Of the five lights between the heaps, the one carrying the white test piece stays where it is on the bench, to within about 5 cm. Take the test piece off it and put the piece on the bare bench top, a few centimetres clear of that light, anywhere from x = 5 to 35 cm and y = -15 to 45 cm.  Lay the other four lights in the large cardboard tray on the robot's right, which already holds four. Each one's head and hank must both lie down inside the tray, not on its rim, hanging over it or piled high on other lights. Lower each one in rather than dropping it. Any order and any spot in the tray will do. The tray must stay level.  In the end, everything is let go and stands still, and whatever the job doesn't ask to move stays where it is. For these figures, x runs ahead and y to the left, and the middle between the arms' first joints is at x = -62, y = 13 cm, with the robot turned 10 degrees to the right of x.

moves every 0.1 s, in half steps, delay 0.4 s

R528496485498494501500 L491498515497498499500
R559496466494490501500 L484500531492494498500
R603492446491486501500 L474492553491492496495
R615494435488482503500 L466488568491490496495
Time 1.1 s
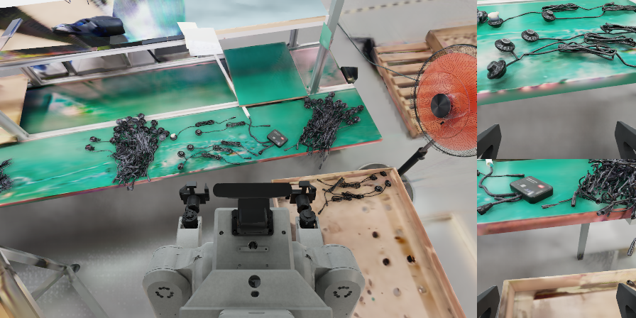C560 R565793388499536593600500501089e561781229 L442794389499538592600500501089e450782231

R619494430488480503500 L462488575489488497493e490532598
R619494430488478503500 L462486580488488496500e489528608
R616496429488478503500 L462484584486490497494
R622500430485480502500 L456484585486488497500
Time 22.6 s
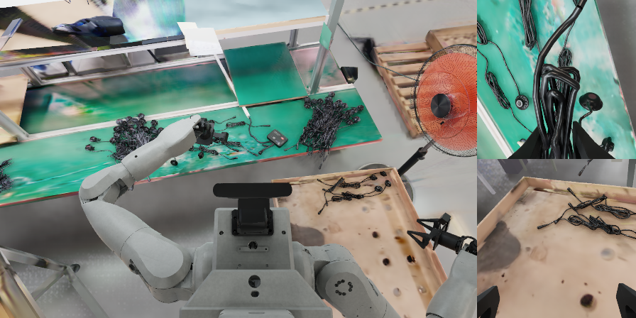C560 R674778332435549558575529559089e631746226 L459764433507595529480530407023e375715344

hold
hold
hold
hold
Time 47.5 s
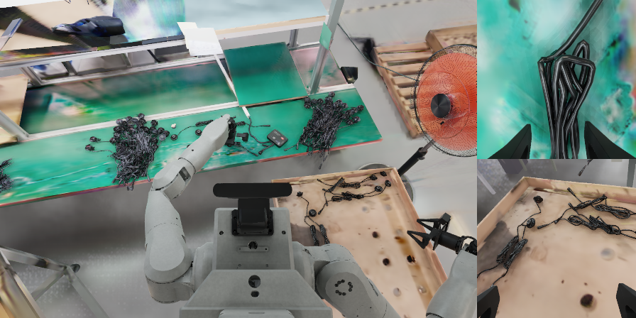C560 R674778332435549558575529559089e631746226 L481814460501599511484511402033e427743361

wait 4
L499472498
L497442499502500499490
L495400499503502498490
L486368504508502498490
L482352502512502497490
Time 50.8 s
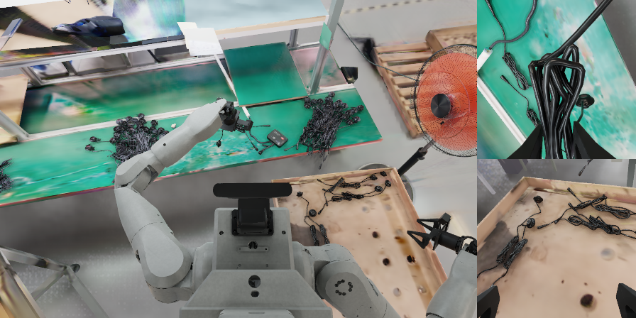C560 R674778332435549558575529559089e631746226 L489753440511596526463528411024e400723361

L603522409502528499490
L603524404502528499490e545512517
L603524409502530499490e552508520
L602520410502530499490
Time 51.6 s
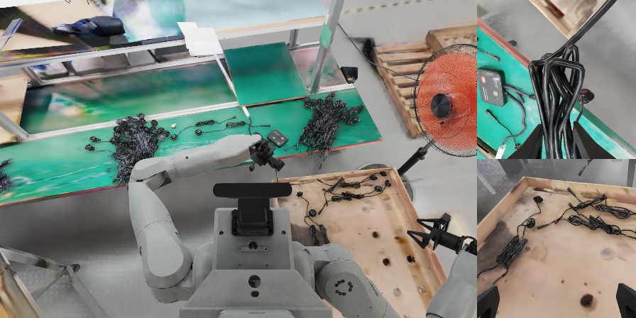C560 R674778332435549558575529559089e631746226 L527764403520596521433529431024e413728365

L605562431497542507490
L604568444497544507490
L594578447498542508490
L584582446498538508490
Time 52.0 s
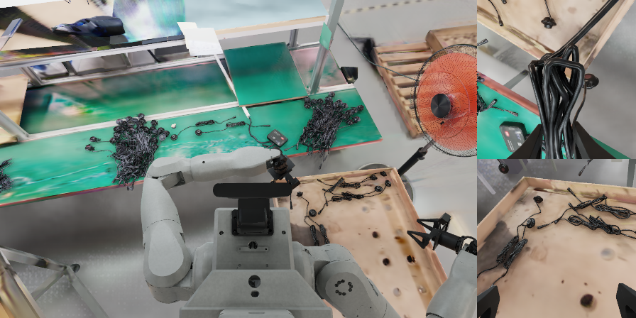C560 R674778332435549558575529559089e631746226 L547770387525596516419529450024e427732368

L565588441497530507490
L550588439498520504490
L527588437499512503490
L515588437499506503490e518574449
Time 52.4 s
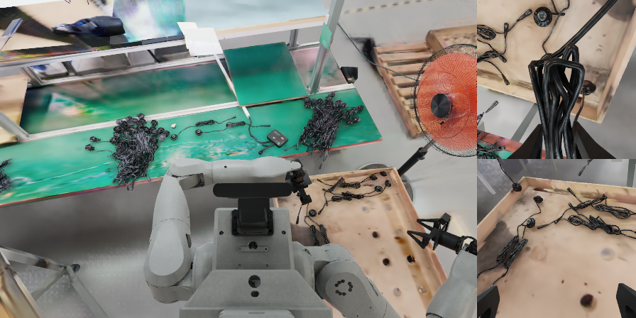C560 R674778332435549558575529559089e631746226 L565785376523597507406524475024e444736368

L504588437e507584439
L504594430e504584434
L501598425
L501594429
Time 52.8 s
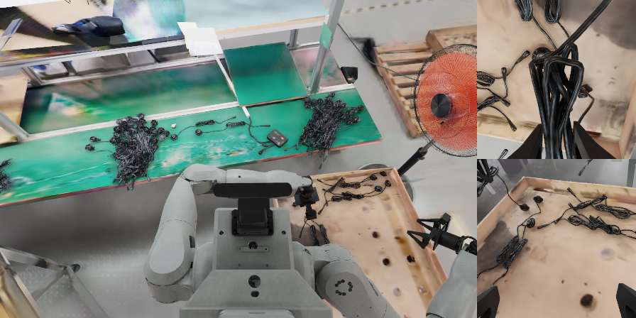C560 R674778332435549558575529559089e631746226 L573802364521598504403521488024e453744364

L494596436e502568431
L498590443e500574420
L502584442e502570419
L500584446
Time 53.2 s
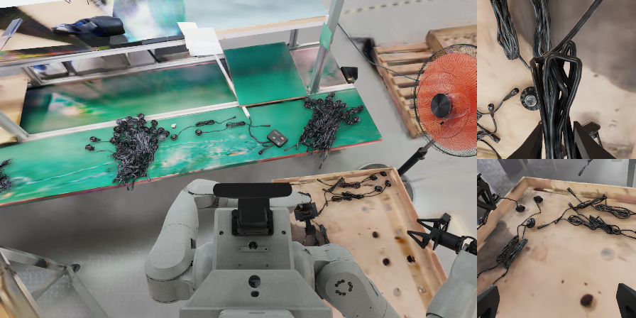C560 R674778332435549558575529559089e631746226 L575818352522598503403522488024e454758353

L500566462
L501546483e506534452
L506520499502500499521e505526462
L503514493500498500522
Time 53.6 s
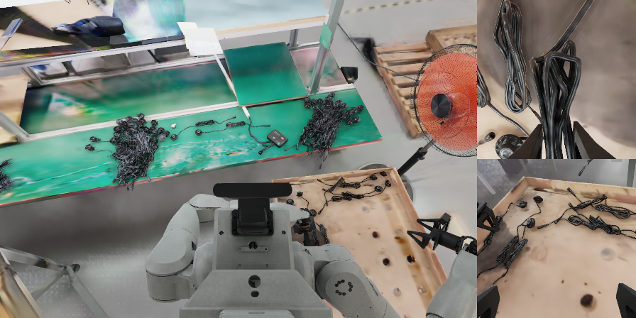C560 R674778332435549558575529559089e631746226 L574835342521598503403521487024e455768341

L497508488498502501519
hold
L502500503
L502500503
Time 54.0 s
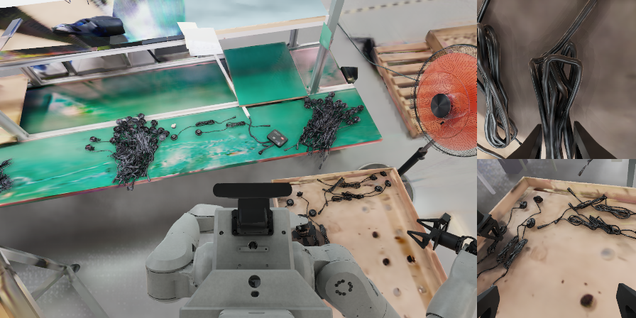C560 R674778332435549558575529559089e631746226 L574842340521598504403521487025e455774333

hold
hold
hold
hold
hold
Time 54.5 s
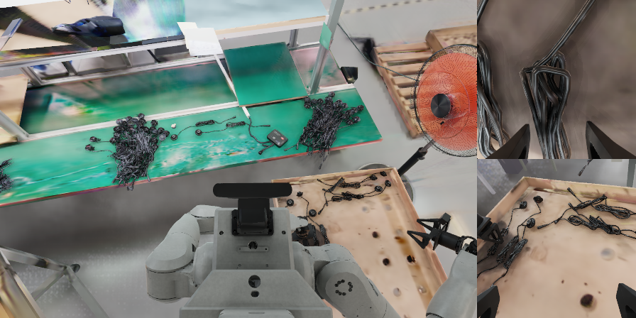C560 R674778332435549558575529559089e631746226 L574843338520598503403520488044e455774333

L498470504
L494438506
L487398513500498500500
L478378521502496499500e473490514
L453384538502488499500e453490515
L433400548502480499500
L405434556499474503500
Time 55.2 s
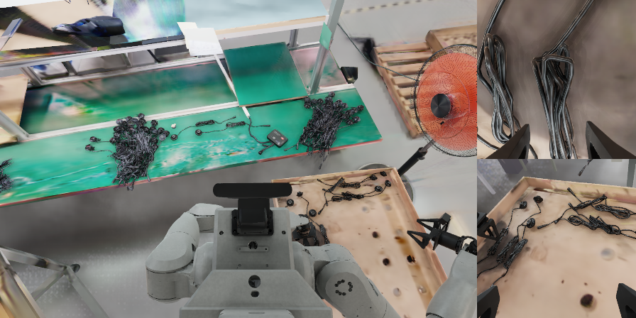C560 R674778332435549558575529559089e631746226 L573836338520598502403520488044e454773335

L395448574498468501500
L388458585501466502500e400464524
L386464582499466503500e400458524
L389460582501466502500
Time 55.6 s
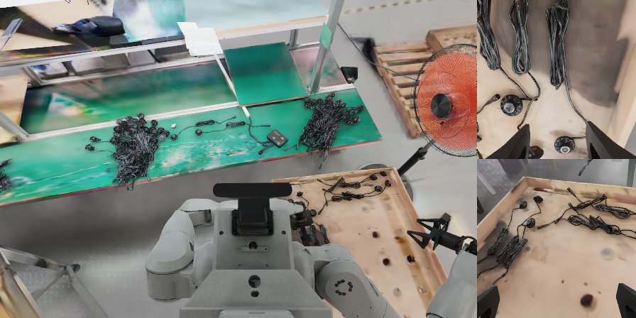C560 R674778332435549558575529559089e631746226 L567814345521598505404521481044e448771338

L391456586501464502500
L388464578499466503500
L390468577498468501500e413452507
L390472581501468502500e415448507
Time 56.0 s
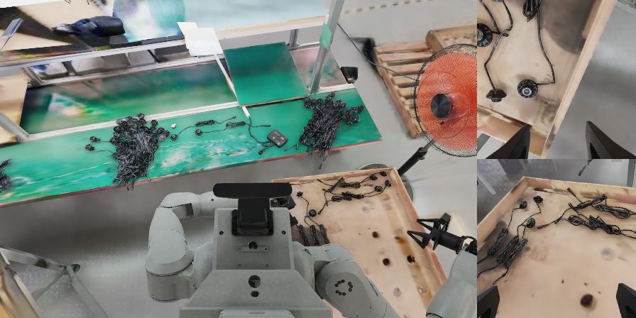C560 R674778332435549558575529559089e631746226 L544804363519598509412521457044e428764343

L390468596504466502500
L392472596503466501500
L396480587500468500500
L393490589499468503500e443460495
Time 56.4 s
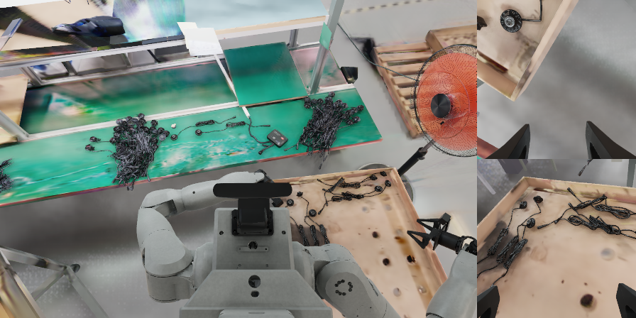C560 R674778332435549558575529559089e631746226 L524796378516598512425520437044e412757343

L395490592499468503500e450458498
L394486602501468502506
L397488603503468501506
L399498599500468500506
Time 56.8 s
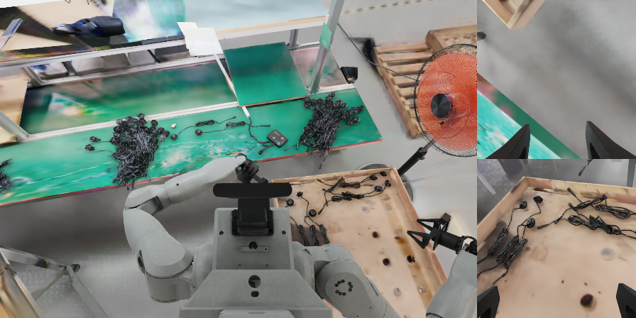C560 R674778332435549558575529559089e631746226 L507790395514598518439522424044e401750342

L401502596500470500500
L405504598500472500500
L404504601503472501500
L406504602503472501506
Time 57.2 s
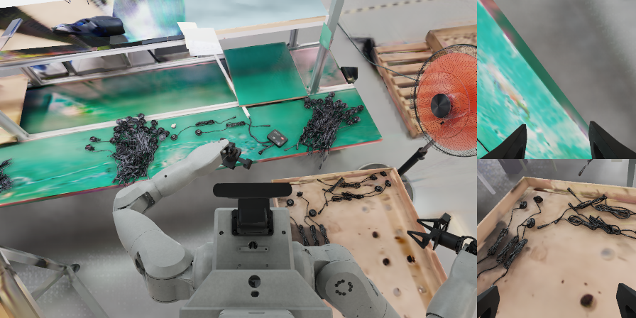C560 R674778332435549558575529559089e631746226 L485787417509597521459522412049e393744342

L411506599500472500506
L412506601500472500506
L420504603502474499500
L424504598502476499500
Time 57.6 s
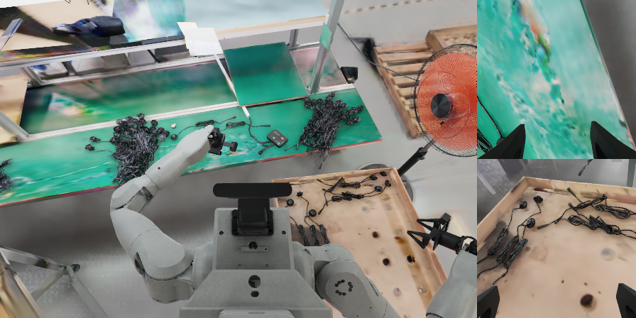C560 R674778332435549558575529559089e631746226 L465788437504597523477524406052e392741344

L426504594502476499500
L445502571502480499500
L464502552501486497500
L488502526
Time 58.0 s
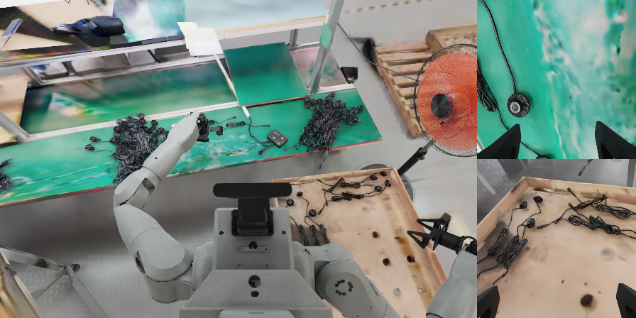C560 R674778332435549558575529559089e631746226 L446789458499597525496525403058e395739348

L502502508
L506500499
L506502499
L506502499
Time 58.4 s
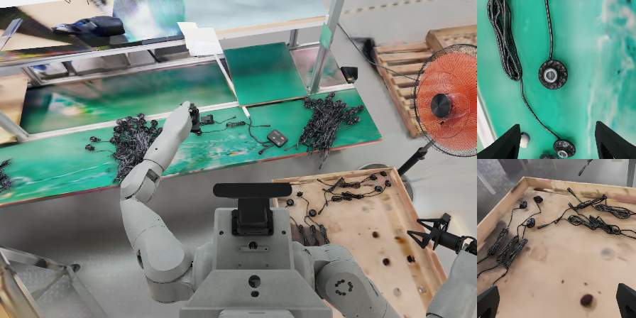C560 R674778332435549558575529559089e631746226 L434790471497597526508526404058e401736354

L507502496
L505502497
hold
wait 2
L501524506
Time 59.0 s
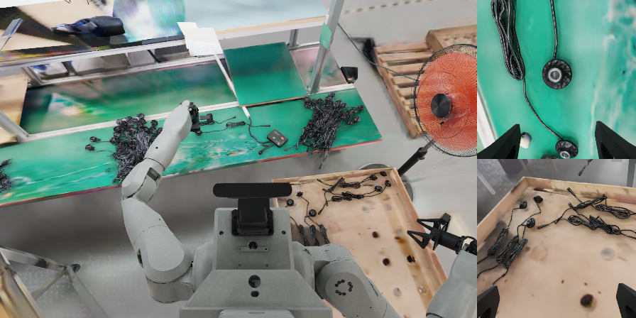C560 R674778332435549558575529559089e631746226 L434790472497597526509526404058e402736355

L504548514
L507576519
L510596520
L508590516
L507576512
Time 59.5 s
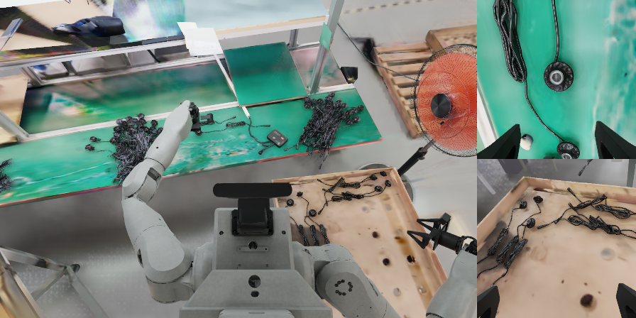C560 R674778332435549558575529559089e631746226 L435791473497596527509527404058e404737355

L505552511
L502540511
L501520506500500500460
L501504502500500500460
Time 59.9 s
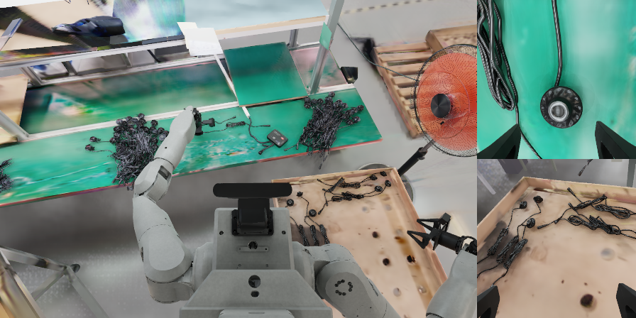C560 R674778332435549558575529559089e631746226 L435807477497597526509526404058e413740358

L500502500501500502460
L497502499499500503462
L497502499498500501462
L499500498500500500462
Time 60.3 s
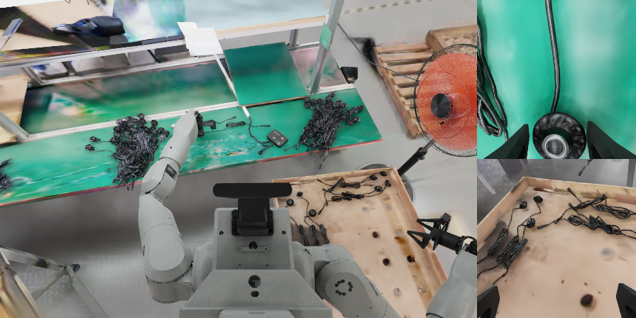C560 R674778332435549558575529559089e631746226 L436813479498597526509526404042e418741359

hold
hold
hold
hold
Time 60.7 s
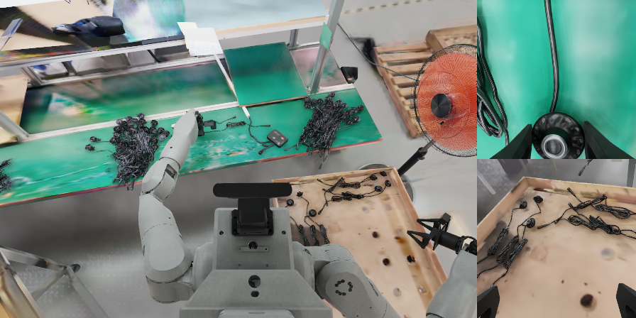C560 R674778332435549558575529559089e631746226 L436814479497597526509526404040e418741359

L500472500503502501490
L500444500
L496412500507504500490
L488390503510504501490
L487380501513504502490
L487382501513504502490
L488390496513506502490
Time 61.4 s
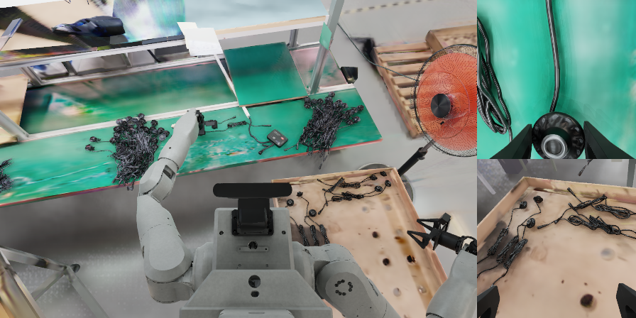C560 R674778332435549558575529559089e631746226 L438808477498596526507526404040e415740358

L489396493513506502490
L488398491514508501490
L488400491514508501490
L492398486514508501490
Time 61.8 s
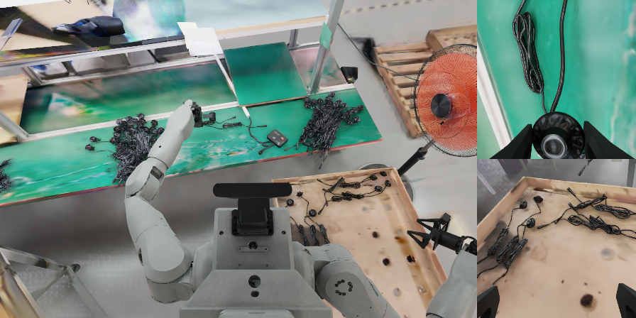C560 R674778332435549558575529559089e631746226 L438787477499594533503533406040e404736356

L495396484513508502490
L507392477513510499490
L512386474515510498490e470482486
L525386461513512499490e472484484
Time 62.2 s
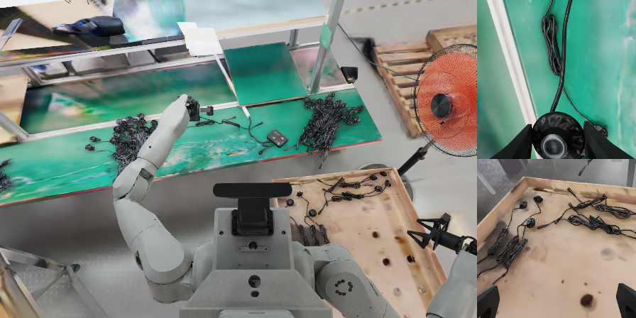C560 R674778332435549558575529559089e631746226 L438769474501591541498541409040e395731353

L538394451514512501490
L549400442513514502490
L555396441513514499490
L562398441512516497490
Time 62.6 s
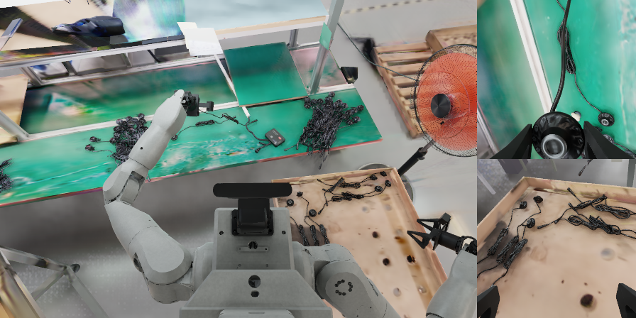C560 R674778332435549558575529559089e631746226 L443749469506588547491548413040e389727350

L566400439511516498490
L563408438511516498490
L561408442511516498490
L546426456508512498490
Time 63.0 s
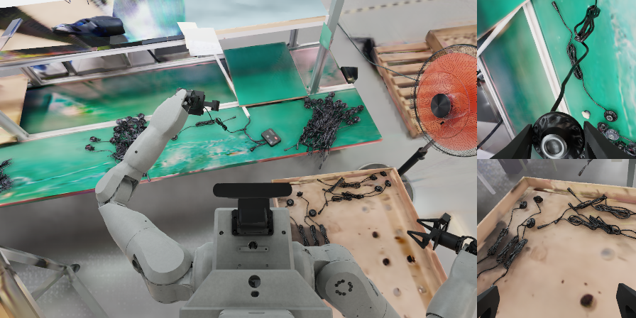C560 R674778332435549558575529559089e631746226 L453731457511584553482554418040e385724349

L534442467506508499490
L518468484504504500490e493476504
L506488494e491482501
L500492500
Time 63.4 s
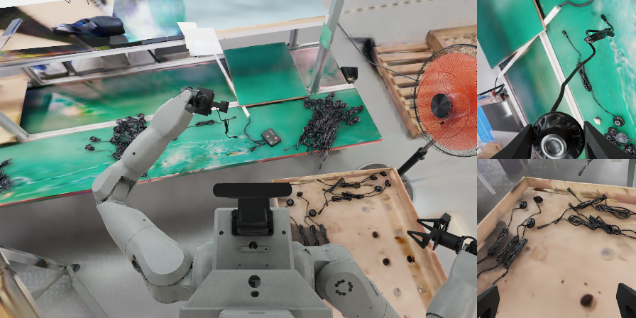C560 R674778332435549558575529559089e631746226 L466714445518581556474559424040e384720350

L494494501
L497496502
L497496502
L496498500
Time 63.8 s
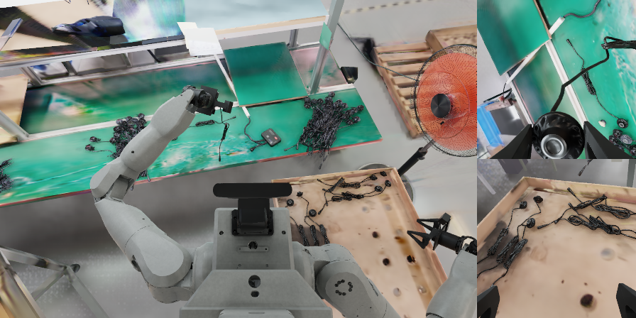C560 R674778332435549558575529559089e631746226 L470709442520580557472560425040e384716352

L498498501
hold
hold
hold
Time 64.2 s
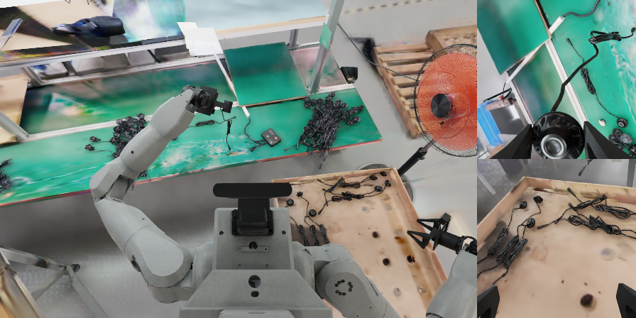C560 R674778332435549558575529559089e631746226 L469709442520580557472561425040e384716351

hold
L529502482502504499490
L557506467502510499490
L591510446502516499490
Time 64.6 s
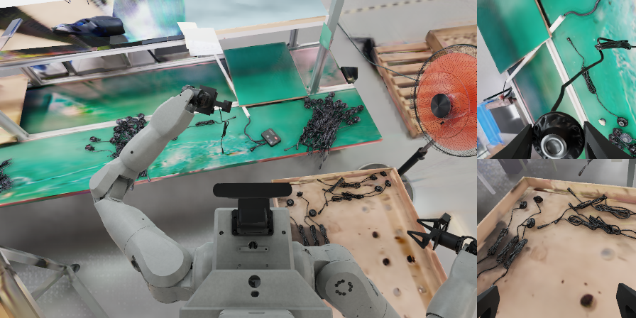C560 R674778332435549558575529559089e631746226 L469708442520579557473561425040e383716351

L616516436501520497490
L630516425502522496490e541508529
L628514426503522498490e545504531
L624508427504522500490
